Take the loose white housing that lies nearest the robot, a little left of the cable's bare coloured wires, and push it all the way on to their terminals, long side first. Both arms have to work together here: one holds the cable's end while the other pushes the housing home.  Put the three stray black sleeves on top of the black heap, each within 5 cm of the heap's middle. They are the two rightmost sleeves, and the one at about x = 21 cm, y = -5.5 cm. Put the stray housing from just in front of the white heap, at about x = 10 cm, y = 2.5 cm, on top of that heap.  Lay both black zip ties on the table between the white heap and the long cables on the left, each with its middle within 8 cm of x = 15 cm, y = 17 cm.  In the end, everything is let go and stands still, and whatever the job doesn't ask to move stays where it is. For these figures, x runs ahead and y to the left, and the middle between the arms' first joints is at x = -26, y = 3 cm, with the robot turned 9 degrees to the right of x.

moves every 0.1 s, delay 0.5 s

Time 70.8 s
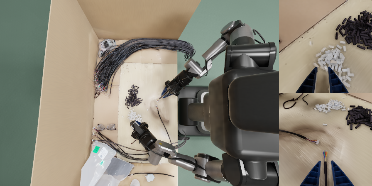C584 R544764274440558445432500574017e626684347 L490758232452572550573501568017e585703174

R499500498e505502495 L494507513499504500500
L496506512499503499500
L497503510
L497503507e490495497
L498504505e491494495
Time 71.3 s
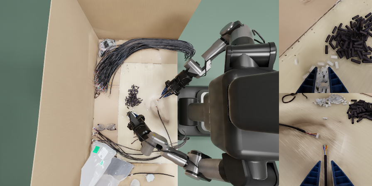C584 R544766273441558444431499572017e626684347 L487762243458574553579501562017e574701178

L498505502
L498505502
L498504503
L498503505
L498502505
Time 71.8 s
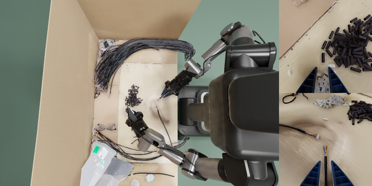C584 R544766273441558444431500573017e627685346 L485764247460574553580501560017e569700180

L499501503e494496497
L500500502e496497496
hold
hold
hold
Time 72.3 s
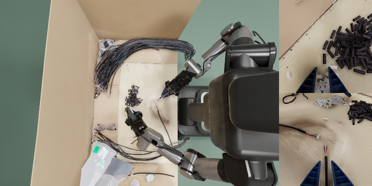C584 R544766273441558444432500573017e627685346 L484766248460575553580501560017e567699180

hold
hold
L499502502
L498503503
L498503505
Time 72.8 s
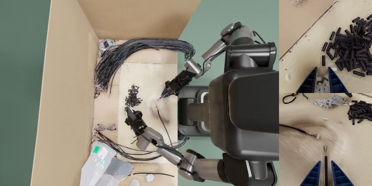C584 R544766273441558444432500573017e627685346 L484767248460575553580501560017e566698180

L498503505
L498503505e493496499
L498503505e492495499
L498503502
L498504502
L497503504
L498503506
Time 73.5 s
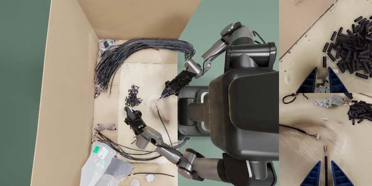C584 R544766273441558444432500573017e627685346 L483768250460574553580500560017e565698181

L498502506
L498503505e493496501
L499503504e493495499
L499505499
L500505498
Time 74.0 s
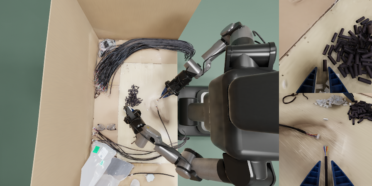C584 R544766273441558444432500573017e627685346 L482770251460575553580501560017e562696182

L500504500
L500505500
L500500500
L500500500
hold
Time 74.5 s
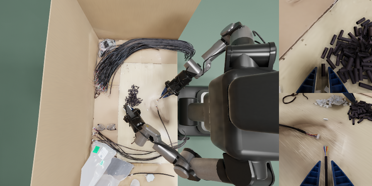C584 R544766273441558444432500573017e627685346 L481772252460574553580501560017e560695183

hold
L501501500500500501484
L501501500500500501484
L501501500500500500494
hold
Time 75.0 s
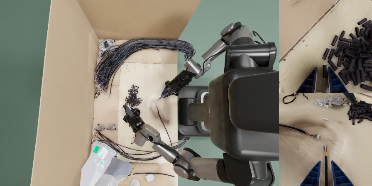C584 R544766273441558444432500573017e627685346 L480772252460574553580501560017e560695183

hold
hold
hold
hold
hold
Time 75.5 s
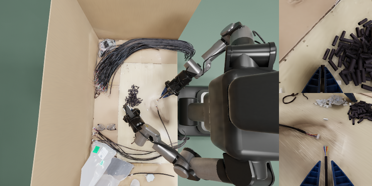C584 R544766273441558444432500573017e627685346 L480772252459574553580501560005e560695183

hold
L501487503
L502474506
L503475519501502501497
L506485528501503501497
L508490532501504500497
L504492522
L502497517
L503502517500501501497e493496506
L504501519e492495506
L502500513500502501497
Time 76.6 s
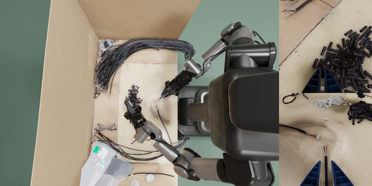C584 R544766273441558444432500573017e627685346 L484764261462574555582500557005e560695184

L500500509
L500501508
L499503505
L499503504e493495501
L499502504501501500497e492494500
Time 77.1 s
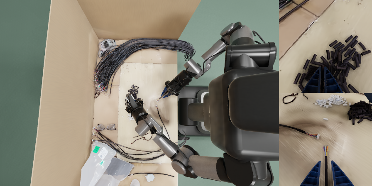C584 R544766273441558444432500573017e627685346 L486765268462574555583501556005e558694188

L498503501
L498503501
L499501503
L499499504
L498498503
